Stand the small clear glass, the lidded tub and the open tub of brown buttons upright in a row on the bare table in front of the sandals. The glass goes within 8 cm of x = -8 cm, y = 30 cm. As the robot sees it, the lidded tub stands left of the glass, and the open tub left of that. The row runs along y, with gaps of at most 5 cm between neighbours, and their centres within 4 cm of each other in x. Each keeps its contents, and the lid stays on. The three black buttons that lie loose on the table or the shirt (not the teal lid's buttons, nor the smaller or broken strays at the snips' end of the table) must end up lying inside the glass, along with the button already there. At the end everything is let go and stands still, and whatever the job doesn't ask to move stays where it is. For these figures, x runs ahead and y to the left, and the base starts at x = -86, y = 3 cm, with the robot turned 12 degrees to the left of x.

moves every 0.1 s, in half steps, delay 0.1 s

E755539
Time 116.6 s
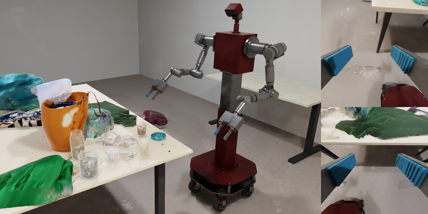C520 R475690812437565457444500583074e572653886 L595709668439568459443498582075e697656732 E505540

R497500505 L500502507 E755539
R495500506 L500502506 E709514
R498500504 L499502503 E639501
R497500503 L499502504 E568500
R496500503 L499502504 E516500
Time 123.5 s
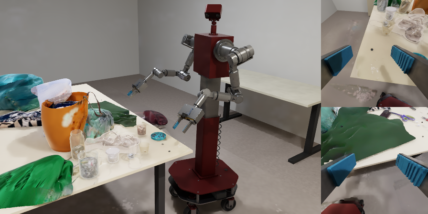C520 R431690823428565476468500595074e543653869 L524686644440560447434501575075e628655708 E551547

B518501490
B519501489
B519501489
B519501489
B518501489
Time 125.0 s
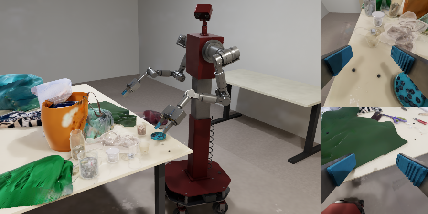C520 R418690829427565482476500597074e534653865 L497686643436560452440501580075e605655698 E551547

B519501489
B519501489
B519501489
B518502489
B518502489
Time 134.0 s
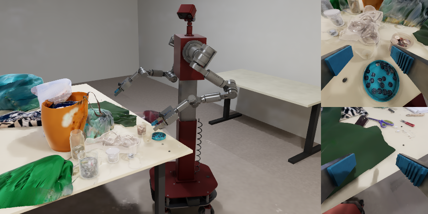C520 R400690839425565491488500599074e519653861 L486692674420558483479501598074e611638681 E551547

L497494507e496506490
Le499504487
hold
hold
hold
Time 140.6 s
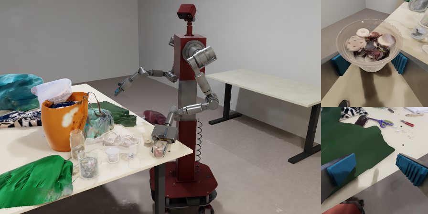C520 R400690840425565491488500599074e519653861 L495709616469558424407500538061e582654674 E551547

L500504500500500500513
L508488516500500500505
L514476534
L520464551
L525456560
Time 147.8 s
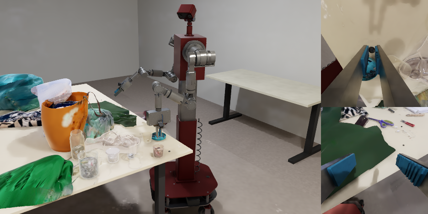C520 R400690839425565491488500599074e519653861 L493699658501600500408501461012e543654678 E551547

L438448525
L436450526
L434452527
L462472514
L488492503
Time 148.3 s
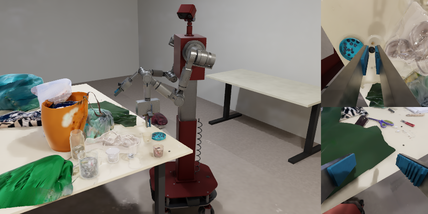C520 R400690840425565491488500599074e519653861 L479688663501600500408501461012e528649678 E551547

hold
hold
L499510498
L499520498
L499524498
L499524498
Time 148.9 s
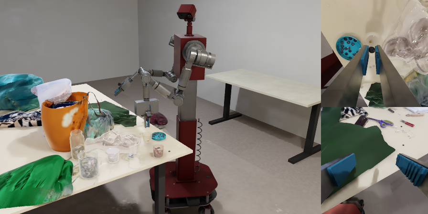C520 R400690840425565491488500599074e519653861 L478689664500600500408500462012e527649678 E551547

L500524500e521510480
L500524500e520510476
L500524500
L500524500
L500526500
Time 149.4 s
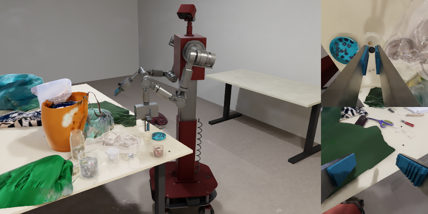C520 R400690840425565491488500599074e519653861 L477696663500600500408500461012e531651674 E551547

L502526499
L502524499e517506485
L500524500e517506482
L500524500
L500524500
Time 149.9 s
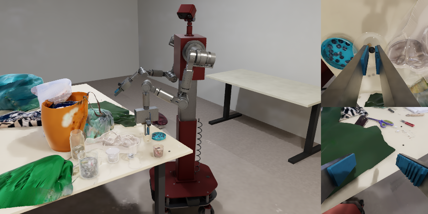C520 R400690840425565491488500599074e519653861 L477703663500600500408500461012e534652672 E551547

L500518500
L500514500
L500510500501500502514
L500506500501500502506e509502488
L502470499
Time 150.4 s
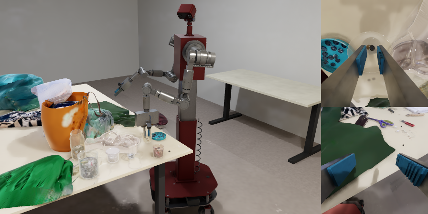C520 R400690840425565491488500599074e519653861 L477707663500600500408500461020e536653672 E551547

L500434500
L510440489498500501512
L524456478498500501512
L533462470
L536464463
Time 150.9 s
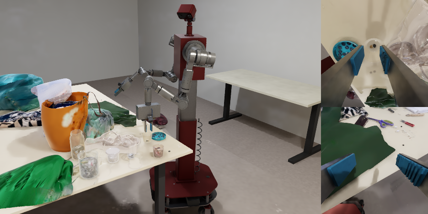C520 R400690840425565491488500599074e519653861 L481694660499600500408499461030e533652670 E551547

L521482477
L504496495
hold
hold
L516518488502500499500e518506491
L554556455505500497500e566516473
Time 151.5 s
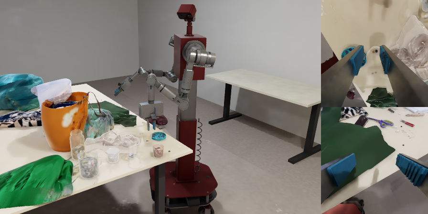C520 R400690840425565491488500599074e519653861 L485691656499600500408499462030e540652665 E551547

L595588417505498497500e615518454
L618586391e641508447
L615562390496500500500e630494452
L573530424494500501500e585490470
L532512468e533494489
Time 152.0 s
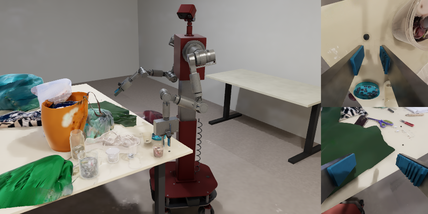C520 R400690840425565491488500599074e519653861 L511709631501600500408501461030e563654656 E551547

L506502494
hold
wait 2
L500504500
L500506500
L502506499
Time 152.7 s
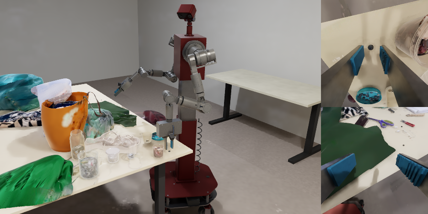C520 R400690839425565491488500599074e519653861 L511709630500600500408500461030e567653655 E551547

L503508501498502501500
L501508502
L501506502e496504517
L500506500e493506519
L500506500
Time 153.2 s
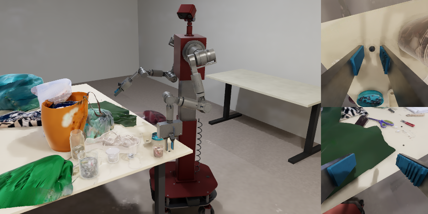C520 R400690839425565491488500599074e519653861 L512711631500600499407500462030e567654657 E551547

L500506500
L500506500
L501508502
L501506502
L500504500
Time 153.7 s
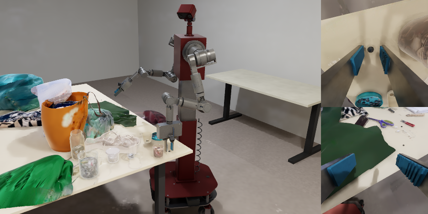C520 R400690839425565491488500599074e519653861 L512713630499600499408499462030e567654658 E551547

L500506500e493504516
L500508500e493504519
L500506500
L499506498
L500506500
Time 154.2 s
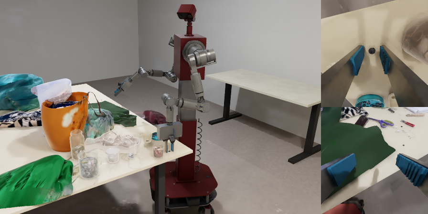C520 R400690839425565491488500599074e519653861 L512714631500600499407499462030e567654660 E551547

L500506500
L500506500
L500500500
L500500500
L500500500
L500498500
hold
L500500500500500500477
L501500502500500500477
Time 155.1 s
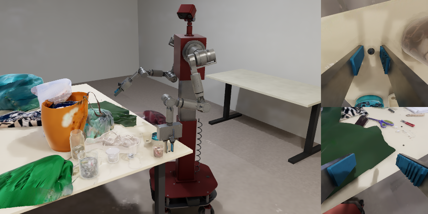C520 R400690839425565491488500599074e519653861 L512715630500600499408499462022e567654660 E551547

L501500502500500500493
L500500500500500500495
L500500500500500500495
L500500500500500500495
L491488508
L481476519
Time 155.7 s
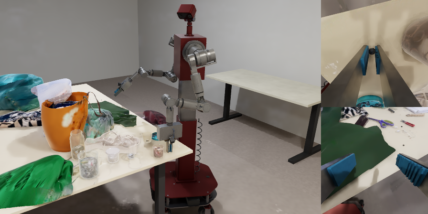C520 R400690839425565491488500599074e519653861 L513714631501600499408500462012e564655661 E551547

L464466534
L452456544
L443450549
L439448554e420498531
L437446558e417494537
